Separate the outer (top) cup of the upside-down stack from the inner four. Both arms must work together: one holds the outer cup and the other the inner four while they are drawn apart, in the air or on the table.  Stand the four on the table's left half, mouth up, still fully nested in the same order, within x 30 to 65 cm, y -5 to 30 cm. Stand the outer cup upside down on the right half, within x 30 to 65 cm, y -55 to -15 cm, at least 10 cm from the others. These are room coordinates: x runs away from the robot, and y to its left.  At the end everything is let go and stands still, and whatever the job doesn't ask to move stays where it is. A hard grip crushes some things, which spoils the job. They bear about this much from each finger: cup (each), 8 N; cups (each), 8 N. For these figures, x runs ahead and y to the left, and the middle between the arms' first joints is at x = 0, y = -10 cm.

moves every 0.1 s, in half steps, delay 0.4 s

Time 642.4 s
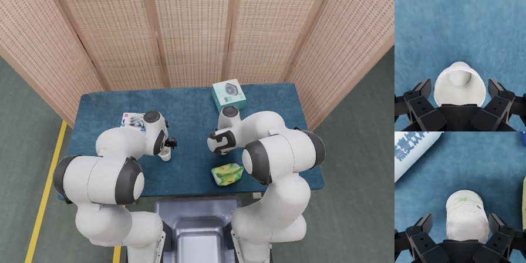C562 R530794385500600500504500400084e554646309 L450784374500600500599500510084e436641290

R498392490 L505402484
R499420486 L509432482
R497454484496496504500 L511464483498500494500
R495476484494496504500 L513484483498502494500
R495488484494494504500 L513494485496502492500
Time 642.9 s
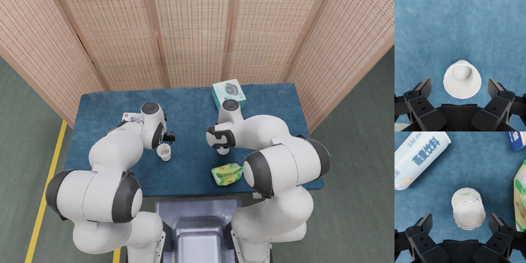C562 R531778387501600502502502400084e553643300 L448768376497600500599503511084e436639280

R495490486494494504500 L513494485496502492500
R495488486494494506500 L513494485496502492500
R495488486494496506500 L513494485496502494500
R494488490496496504500 L511494488498502494500
R498486494 L508492490
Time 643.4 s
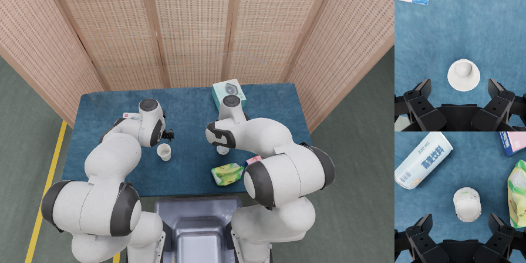C562 R531774387502600502502502400084e552641294 L448764375497600501599503511084e436639274

R500488498 L506492494
R500492500 L502494494
L500498496
L498502496
L496504496
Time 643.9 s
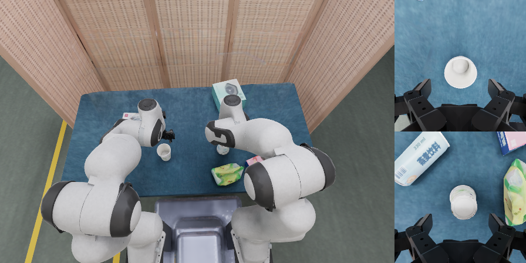C562 R530773385500600500504500400084e552641293 L450763374500600499599500511085e436639274

L496504498
L496504500
hold
hold
hold
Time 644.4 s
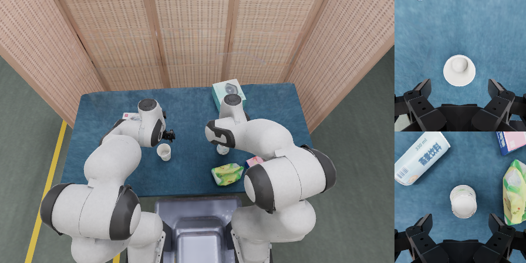C562 R530772385500600500504500400084e552641292 L450763373500600499599500511084e436639273

hold
hold
hold
hold
hold
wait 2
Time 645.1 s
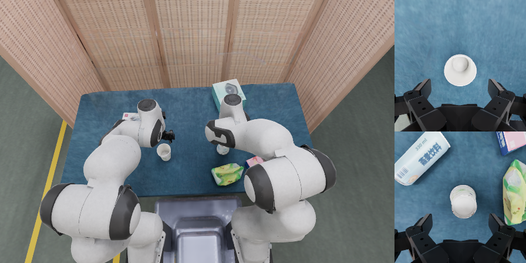C562 R530772385500600500504500400084e552641292 L449763373500600499599500511084e436639273

hold
hold
hold
hold
hold
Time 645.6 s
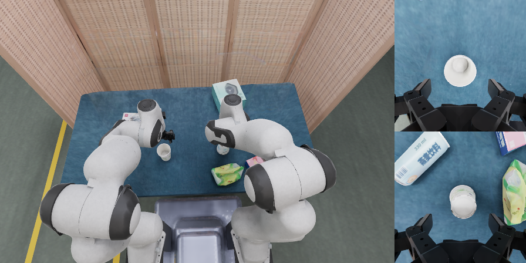C562 R530772385500600500504500400084e552641292 L449763373500600500599500511084e436639273

hold
hold
hold
hold
hold
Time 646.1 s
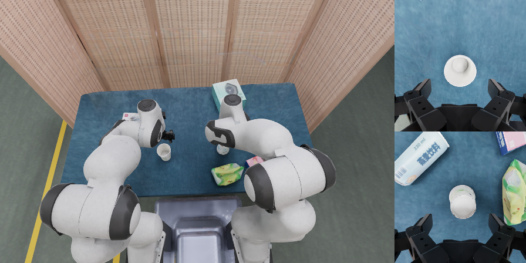C562 R530773385500600499504499400084e552641292 L449763373500600500599500511084e436639273

hold
hold
hold
hold
hold
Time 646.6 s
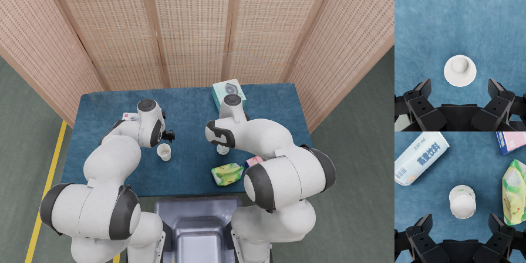C562 R530773385500600499504499400084e552641292 L449763373500600500599500511084e436639273

done
